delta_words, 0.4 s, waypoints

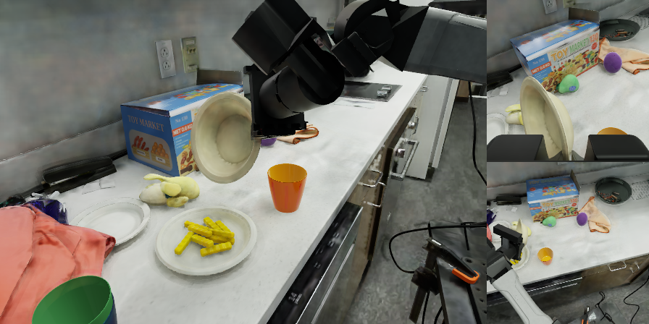R 14 186 462, -33 42 85, 94 13 31, 8. Camera 373, -2 45 89, 100 4 0

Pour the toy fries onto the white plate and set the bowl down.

R right 49 down 1 away 62 tipnear 29 cw 8 tipleft 30 close 3
